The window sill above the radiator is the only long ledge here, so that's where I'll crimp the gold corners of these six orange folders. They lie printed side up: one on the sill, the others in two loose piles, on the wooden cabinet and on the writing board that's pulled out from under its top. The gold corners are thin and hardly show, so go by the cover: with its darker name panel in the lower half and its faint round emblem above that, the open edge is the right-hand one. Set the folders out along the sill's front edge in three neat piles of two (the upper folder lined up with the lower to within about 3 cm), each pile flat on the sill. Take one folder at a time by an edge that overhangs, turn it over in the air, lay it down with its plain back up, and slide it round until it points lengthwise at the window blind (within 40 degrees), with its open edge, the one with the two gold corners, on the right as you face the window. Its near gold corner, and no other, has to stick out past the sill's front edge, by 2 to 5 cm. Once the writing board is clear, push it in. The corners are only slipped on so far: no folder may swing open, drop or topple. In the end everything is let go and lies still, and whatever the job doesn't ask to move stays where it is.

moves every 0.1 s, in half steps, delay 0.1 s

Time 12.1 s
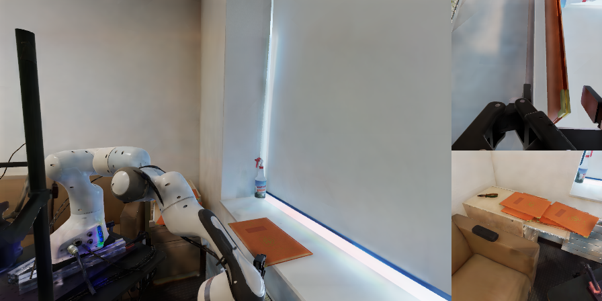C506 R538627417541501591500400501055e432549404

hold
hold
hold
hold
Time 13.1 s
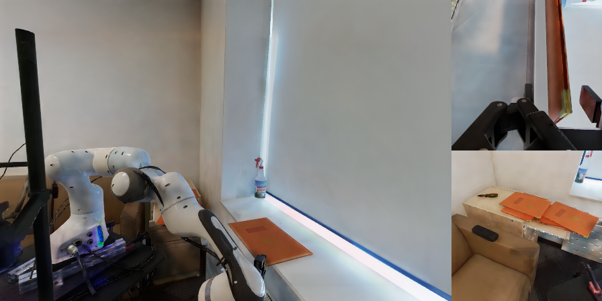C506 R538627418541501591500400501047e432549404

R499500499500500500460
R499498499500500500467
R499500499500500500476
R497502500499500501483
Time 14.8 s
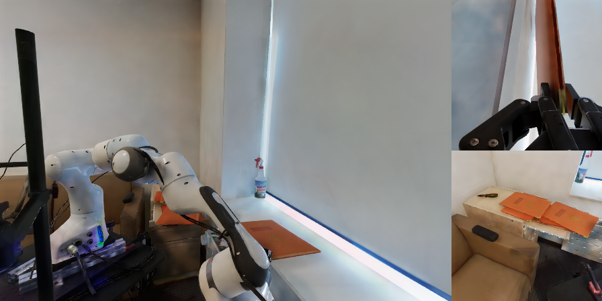C506 R542612409546512588506401510017e433531405

R487362476483522517490
R483356469479526518490
R477340463475528520490
R472328460473528518490
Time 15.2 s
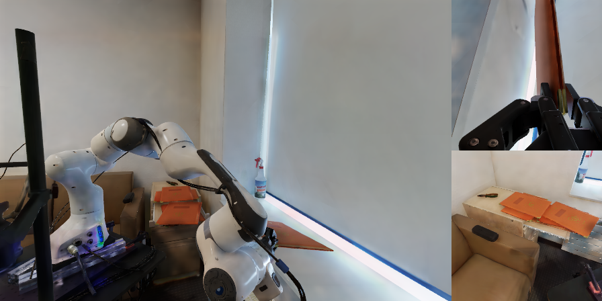C506 R543595401554527580517404522017e430510411

R472366483483520511490
R463370483484520513490
R458374477483522514490
R450366465479526518490
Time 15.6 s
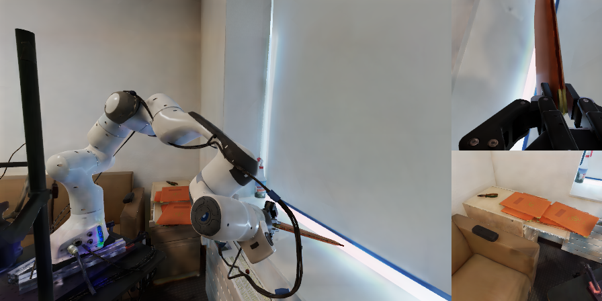C506 R541576394560543568528410532017e421490418

R446346461476528521490
R438338461477530523490
R432338461477530526490
R429348461477532526490
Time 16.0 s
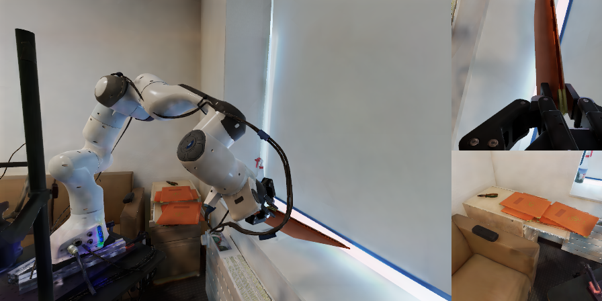C506 R534558384562561550545420540017e409476425

R431358459477532526490
R436374462480534525490
R442386465480534525490
R449404472483536525490
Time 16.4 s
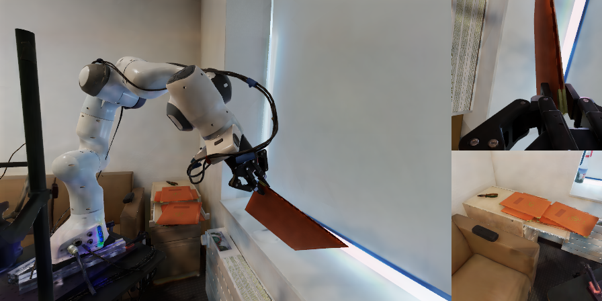C506 R524540374557576529564436542017e395466428

R455418477483538525490
R459438487487538527490
R462454496489540528490
R465474501492540528490
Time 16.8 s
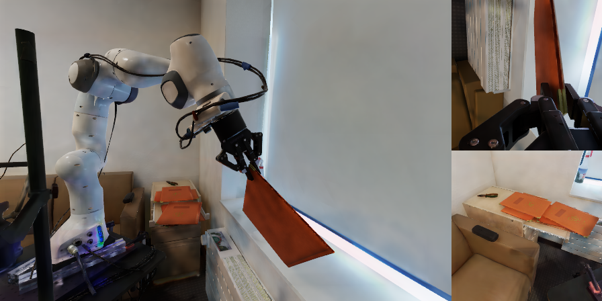C506 R516530368546588508583454531017e387462429

R466486509493540530490
R463498514494540531490
R460502517496540533490
R459504518497542534490
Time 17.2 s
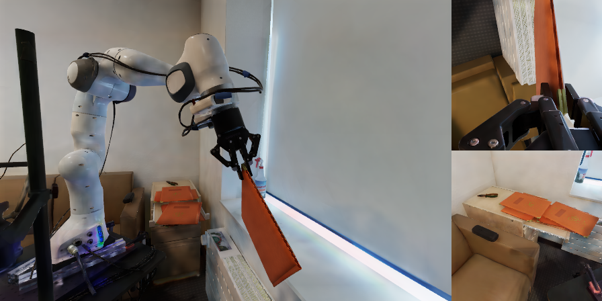C506 R511532369534594497593467516017e385461430

R460506517499544533490
R462508518499544533490
R465510518497544534490
R463514523497546534490
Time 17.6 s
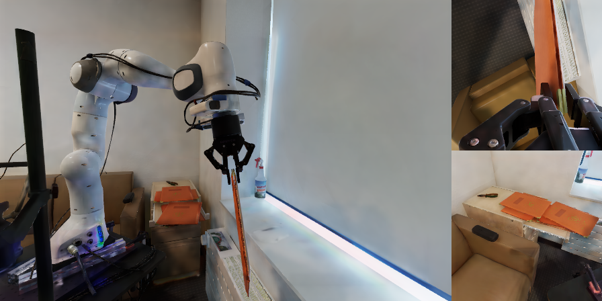C506 R503536372516598493598483495017e387462432

R465516527499546535490
R465516533500546534490
R465516538503544534490
R466518545507544533490
